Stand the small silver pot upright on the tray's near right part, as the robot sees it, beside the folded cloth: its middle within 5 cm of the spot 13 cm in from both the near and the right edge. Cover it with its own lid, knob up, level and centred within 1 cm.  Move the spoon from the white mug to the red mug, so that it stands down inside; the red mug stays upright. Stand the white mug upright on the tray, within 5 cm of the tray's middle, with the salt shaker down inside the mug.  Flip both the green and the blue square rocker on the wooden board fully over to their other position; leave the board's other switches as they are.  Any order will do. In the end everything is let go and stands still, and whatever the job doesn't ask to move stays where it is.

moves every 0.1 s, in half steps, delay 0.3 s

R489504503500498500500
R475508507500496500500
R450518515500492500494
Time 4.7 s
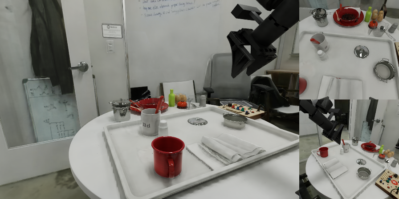C514 R571511373464568564587500549074

R429530521498488499494
R433538520495490497500
R433542520495492497496
R430538523497492497494
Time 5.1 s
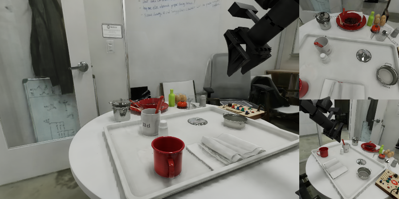C514 R566510375460565564585500553068

R428536524497492497500
R427542522497490497496
R426542524497490497495
R427542522497490497500
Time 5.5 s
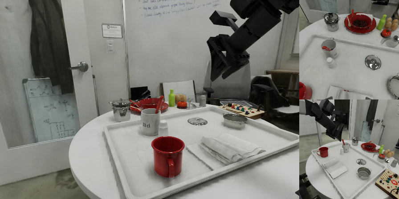C514 R552514379455565561580500560062

R423542523497490497496
R423544523497488497495
R425544522497488497500
R434544518496490495496
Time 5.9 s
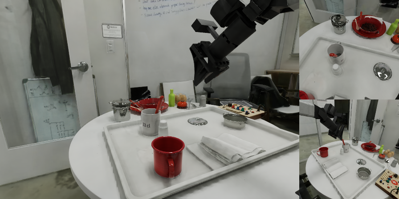C514 R540518383451564559576500564052

R441540513496490495494
R449536511497490497500
R457534509497492497500
R464532505496492495500
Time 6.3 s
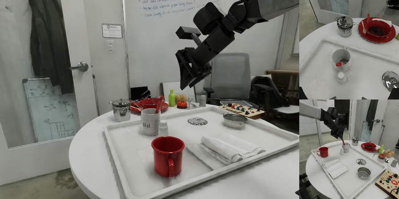C514 R531522387448564557574500567046

R467532502496492495500
R471532500496492495500
R475534499496492495500
R475534501496492495500
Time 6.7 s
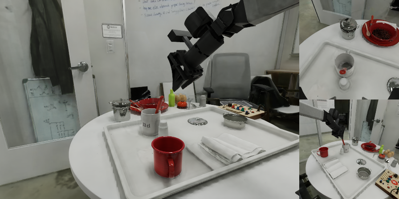C514 R525523389447563556572499569048

R473534500496492495500
R475532499497492497500
R480530496495494497500
R486530494494494495500
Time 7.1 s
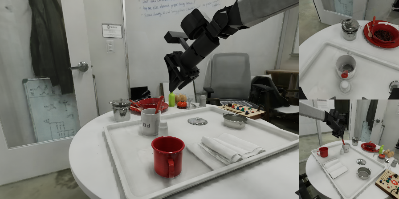C514 R523524390446563556571499570048

R488530493494494495500
R487532491494494495500
R489532491494494495500
R491528492494496495500
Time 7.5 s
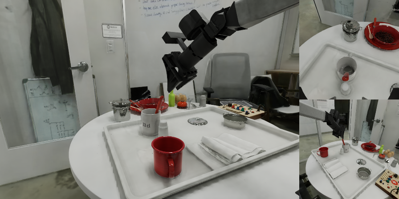C514 R521524391445563556571499571048

R494518495
R499508498
hold
hold
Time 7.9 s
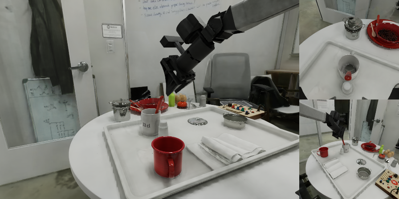C514 R520527390445565553569499572048

hold
R492510509
R484520515
R473534527
R469538530
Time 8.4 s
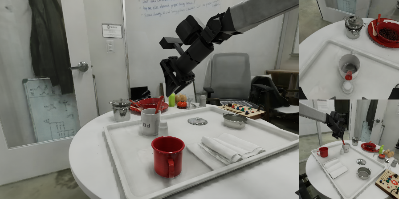C514 R519528390445565553569499572048

R469534530
R480518518
R482510516
R482506518
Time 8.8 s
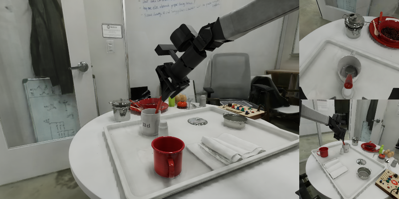C514 R515535394446566552569499572048

R480508518
R486512515
R487512512
R487510512
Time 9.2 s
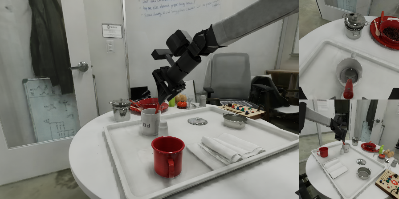C514 R513537397446566552569499572048

R486508515
R488508514
R491506511
R493502506
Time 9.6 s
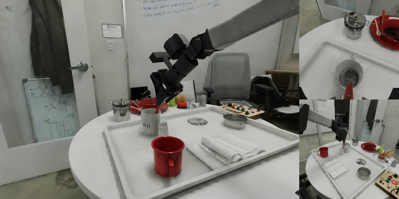C514 R511539398446566552569499572048

R495498506
R495498506
R495498506
R495500506
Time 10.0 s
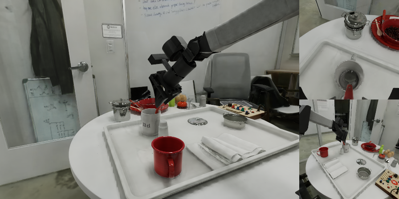C514 R510540399446566552569499572048

R497500503
hold
hold
hold
R500500500500500500460
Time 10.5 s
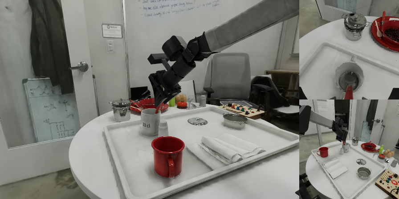C514 R510540399446565553569499572048

R501500502500500500460
R501500502500500500468
R501500502500500500486
R501500502500500500487
R502500501500500500487
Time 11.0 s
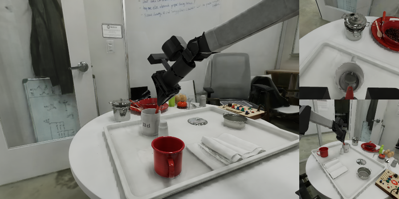C514 R510540399446565553569499573014

R504484499503500503490
R506466498506500505490
R509442495506500507490
R510418493509500508490
R512384492509500510490
R512354490511500509490
R508334493512500511490
R507330496512500513490
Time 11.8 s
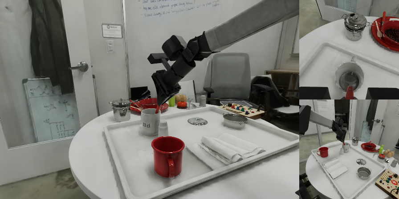C514 R510538399446566552569499573014

R515352473512496511490
R522376448509494508490
R526416421506488505490
R523442410506486505490
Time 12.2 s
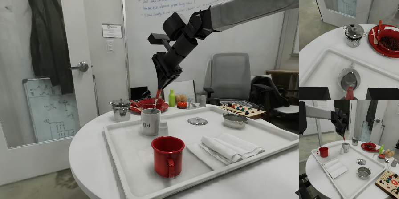C514 R511519398445564553569499573014

R530470399502484501490
R528492421498488499490
R529502422497488497490
R532504417497486497490
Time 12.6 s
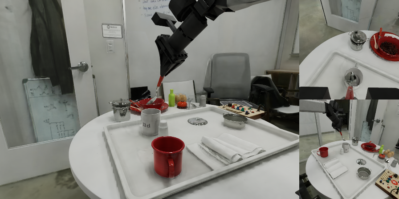C514 R513509387441562552565498576014

R535502402497484497490
R526490421500486500490
R527490423500488500490
R532498417500488500490
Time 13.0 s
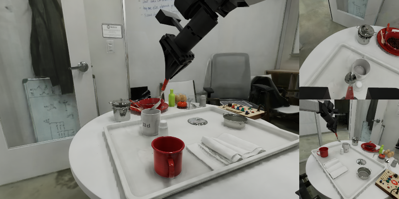C514 R516512375440565546559499580014

R538506403497486497490
R531502424499488498490
R531500430499490498490
R534506433497492497490
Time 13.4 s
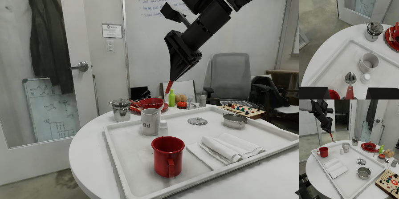C514 R518512363437566541553499585014

R536510433497492497490
R534510440497494497490
R533510450499496496490
R532510459
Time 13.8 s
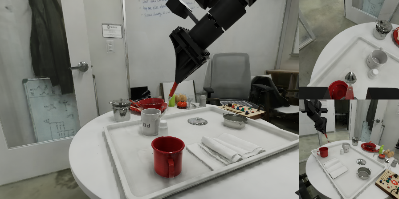C514 R519512354434566537548499587014

R531510466497498497490
R531510470
R531508472
R530510468497500497490
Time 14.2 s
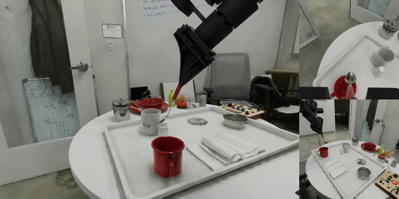C514 R521512347433566534544499590014

R531510470
R529510472
R529510479
R527510486
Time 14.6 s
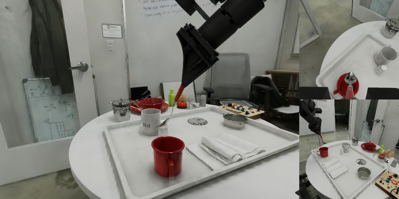C514 R521512344432566532542499591014

R528508489
R528510489
R526508490
R526508490
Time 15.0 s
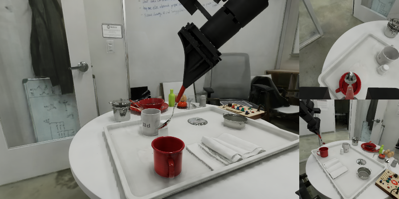C514 R522512343432567531542499591014

R519504494
R511502497
R506504498
R504504499
hold
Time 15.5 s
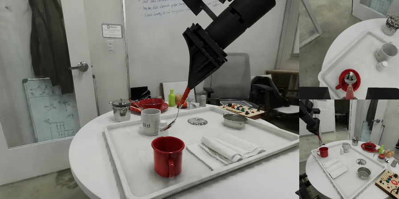C514 R525513342433567533543499590014

hold
hold
hold
hold
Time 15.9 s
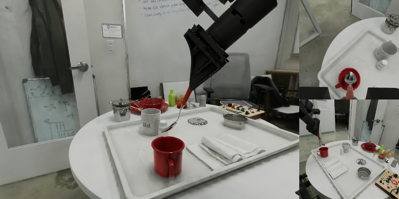C514 R525513341434568533544499590014

hold
R498514501
R499528502
R495554504
R493570506
R495572504
R497568503
R493558506
